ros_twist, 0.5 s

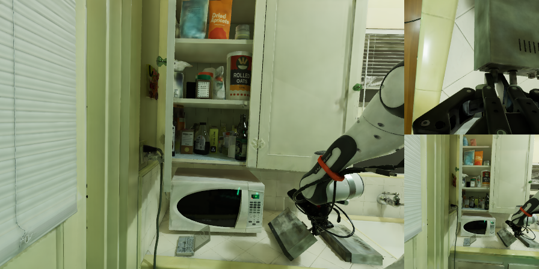R 425 -256 129, 16 -20 -97, 95 -22 20, 11. Camera -94 486 553, 92 -39 -6, -39 -92 4

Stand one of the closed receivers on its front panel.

twist: {linear: {x: 0.019, y: 0.045, z: 0.028}, angular: {x: -0.32, y: 0.16, z: 0.00}}
gripper: {position: 0.000}
